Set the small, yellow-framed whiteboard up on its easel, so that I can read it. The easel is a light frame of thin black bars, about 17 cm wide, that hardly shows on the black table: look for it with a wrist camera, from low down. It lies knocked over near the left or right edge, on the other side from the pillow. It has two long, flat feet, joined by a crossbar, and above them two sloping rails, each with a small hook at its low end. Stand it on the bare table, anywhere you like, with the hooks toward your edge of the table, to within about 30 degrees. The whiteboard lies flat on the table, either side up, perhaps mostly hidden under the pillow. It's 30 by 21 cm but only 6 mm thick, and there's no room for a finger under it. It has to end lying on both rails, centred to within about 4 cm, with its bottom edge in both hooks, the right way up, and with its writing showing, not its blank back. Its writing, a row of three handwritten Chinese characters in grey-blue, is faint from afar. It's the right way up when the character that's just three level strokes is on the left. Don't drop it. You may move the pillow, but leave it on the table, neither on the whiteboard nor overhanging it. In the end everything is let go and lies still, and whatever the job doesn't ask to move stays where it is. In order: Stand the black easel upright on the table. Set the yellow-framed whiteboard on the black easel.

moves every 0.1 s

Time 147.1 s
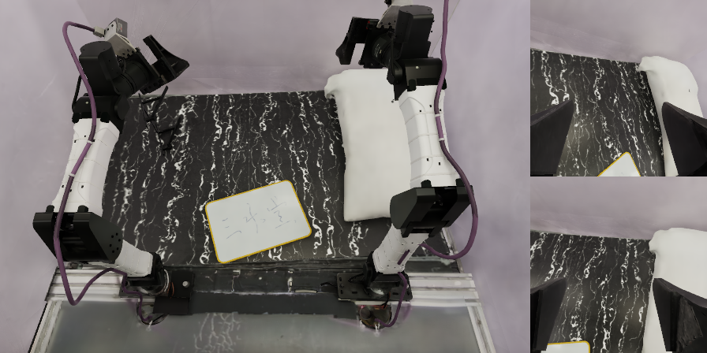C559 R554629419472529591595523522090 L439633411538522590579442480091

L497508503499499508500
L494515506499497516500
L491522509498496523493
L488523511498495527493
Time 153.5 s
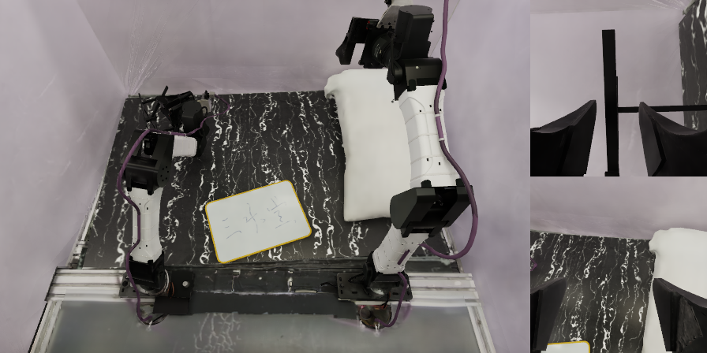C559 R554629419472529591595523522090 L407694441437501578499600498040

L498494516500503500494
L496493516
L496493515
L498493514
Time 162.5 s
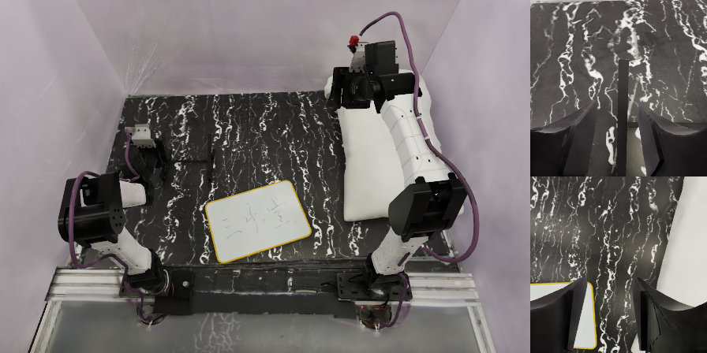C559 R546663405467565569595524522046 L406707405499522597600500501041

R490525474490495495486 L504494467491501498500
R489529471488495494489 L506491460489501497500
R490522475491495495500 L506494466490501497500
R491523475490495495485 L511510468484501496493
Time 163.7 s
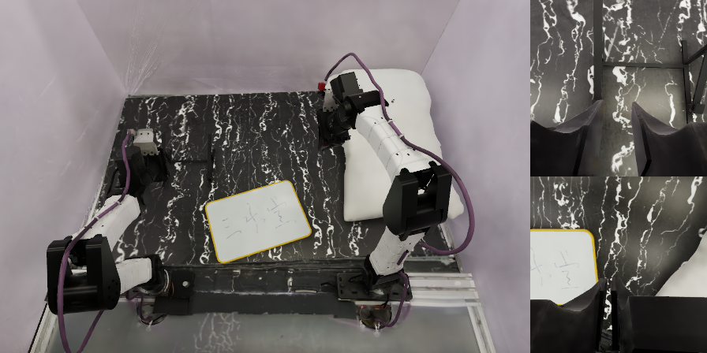C559 R536690388469587537594523525004 L415705385501551586600495502026

R491539476484495494493 L514517473480495494494
R489544473483494494500 L516517470479495493500
R491538475485495495500 L513514474482495494500
R492538474484495495500 L513515472482495494493
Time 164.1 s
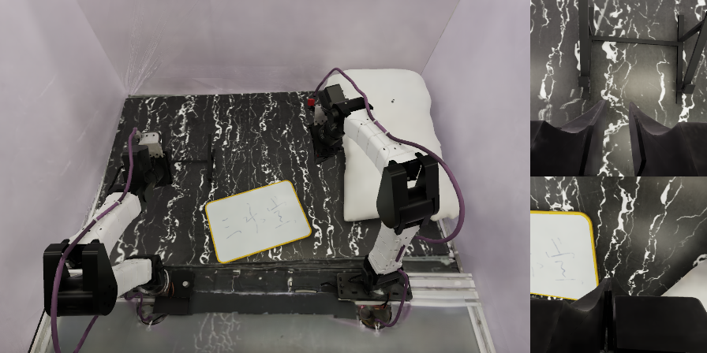C559 R533701382472593524594522526000 L419708380501562578600492505021

R491536475484496495500 L513515471480494494493
R490541472482495495500 L516515469479494494495
R491536473484496495500 L513512473482495495500
R491537471483496495500 L513514471481495496495
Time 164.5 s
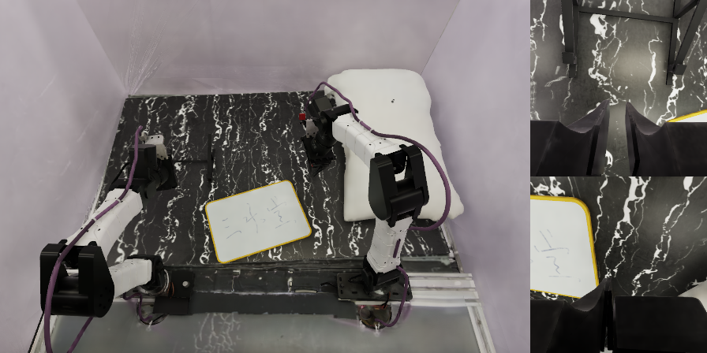C559 R531712378475596511594521528000 L423710375502572570599489508014

R491535471483496495500 L512517469479494496495
R489539469482496495500 L515517467477494495500
R491534471483497496500 L512516471480495496500
R494522477488498497500 L514519465476494495500
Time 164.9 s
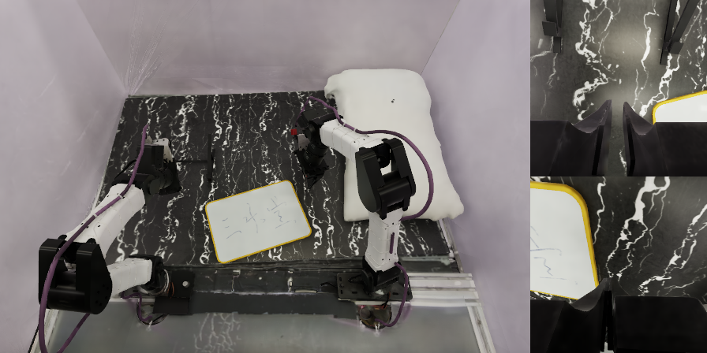C559 R528722372479598498593520529000 L427712369504581559598487512010

R496508485492499499500 L518521458472493495500
R497501489495500501500 L524522453468493494490
R497500490495500501500 L526522448466493494490
R497500490495500501500 L524521447466492494500
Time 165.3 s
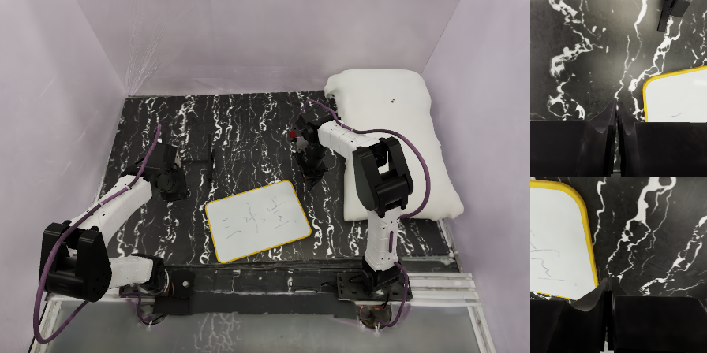C559 R528723372479598497593521529000 L434717361506592540597486518000

R497500490495500500500 L521518450469493494500
R498500490496500500500 L519514455472493494500
R499501491496500500500 L512509464479494496500
R500501494 L511506468481495497500
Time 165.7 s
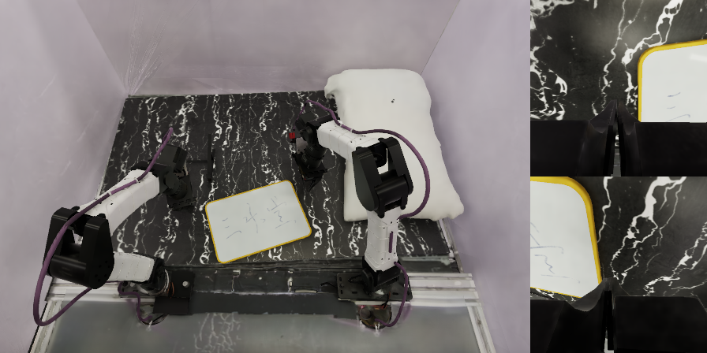C559 R527723370479598494593522529000 L438721353509597522596486524000

R501501496 L510505471482496497500
R501501497 L510506471482497498500
L509506472483497498500
L508504473484497499500
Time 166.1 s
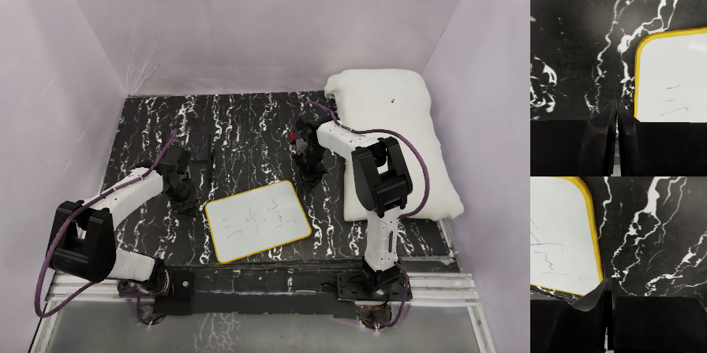C559 R527723369479597492593523528000 L441723349511598515595486527000

L507503474485497499500
L507503474485497499500
L506503474485497499500
L504502477487497499500
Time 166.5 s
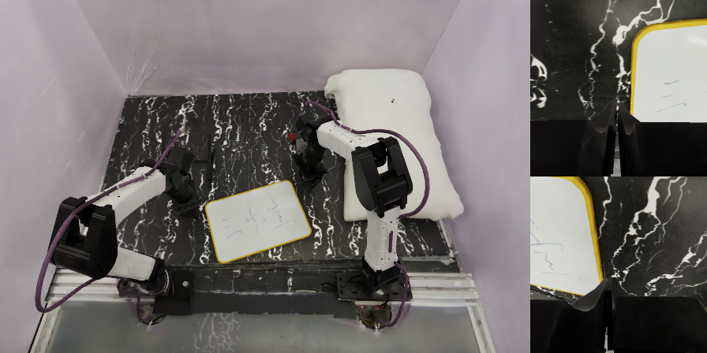C559 R527723369479597492593523528000 L443723348512599510595485529000

L502501479488498500500
L501500480489498500500
L501500481489498501500
L500500481490498501500
